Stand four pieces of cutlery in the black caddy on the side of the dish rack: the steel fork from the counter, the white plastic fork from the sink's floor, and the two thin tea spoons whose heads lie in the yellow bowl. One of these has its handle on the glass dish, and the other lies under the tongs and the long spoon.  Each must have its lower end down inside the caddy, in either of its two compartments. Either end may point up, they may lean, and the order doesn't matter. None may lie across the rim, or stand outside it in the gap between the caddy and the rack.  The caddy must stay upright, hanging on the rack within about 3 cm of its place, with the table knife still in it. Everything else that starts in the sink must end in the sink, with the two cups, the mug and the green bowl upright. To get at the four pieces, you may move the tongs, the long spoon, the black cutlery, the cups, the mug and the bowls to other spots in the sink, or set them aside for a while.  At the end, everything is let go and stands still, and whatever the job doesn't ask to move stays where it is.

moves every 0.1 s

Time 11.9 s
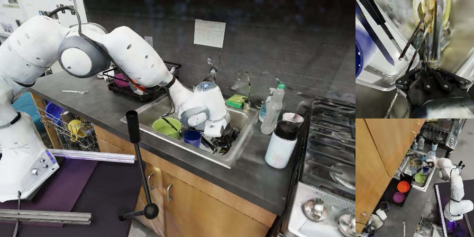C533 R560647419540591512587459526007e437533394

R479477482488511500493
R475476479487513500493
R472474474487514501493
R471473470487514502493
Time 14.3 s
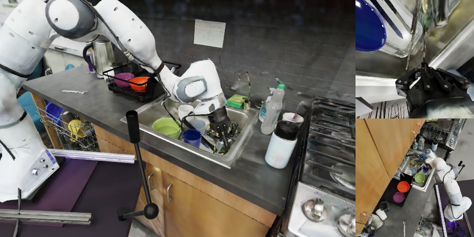C533 R551630400534590473594468509007e427519411

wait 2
R498496497
R496493495
R492488490499502501493
R487484484498504501493
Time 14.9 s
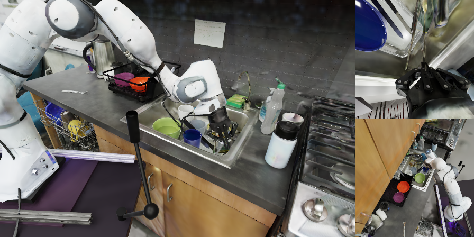C533 R551630400534590473594468510007e427518410

R482474475497506502493
R477466466497509503493
R471456464499508504493
R466452468501506505493
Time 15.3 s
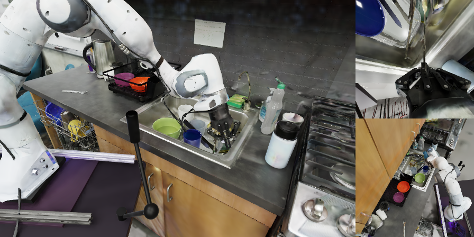C533 R550622392531590470595469505007e424513408

R456448484508499507493
R448444496514493508493
R437441512520484510493
R428438523524478511493
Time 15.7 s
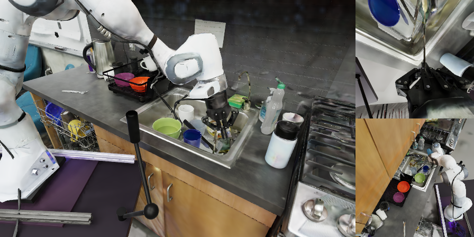C533 R542606389528595485596473509007e414501399

R422438533521474511493
R419440539517473509493
R419445546507474506493
R421450550499475504493
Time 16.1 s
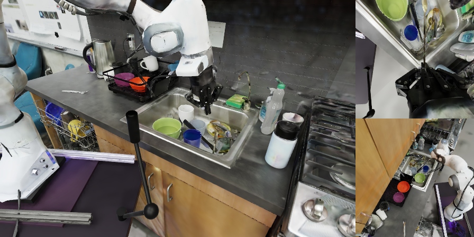C533 R525586399523597506592476531007e397489392

R422455553489478501493
R424457551481480498493
R425458550476482496493
R426458548474483494493
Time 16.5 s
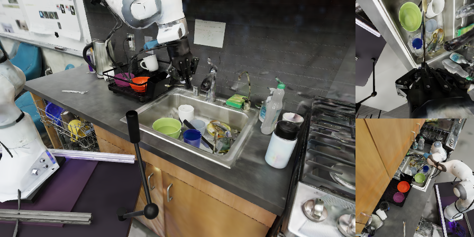C533 R508571418526596495580481557007e379482391

R429458545474484493493
R433459541474485492493
R443462542476486489493
R453466545478486486493
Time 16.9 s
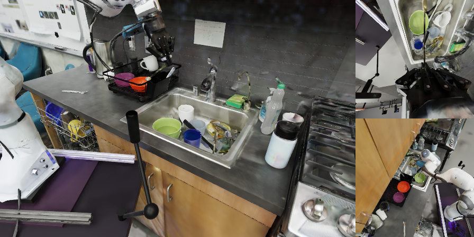C533 R492557435539590478565490575007e364481391

R467472551481486482493
R478478556483486479493
R491484563487485476493
R501488569490484473493
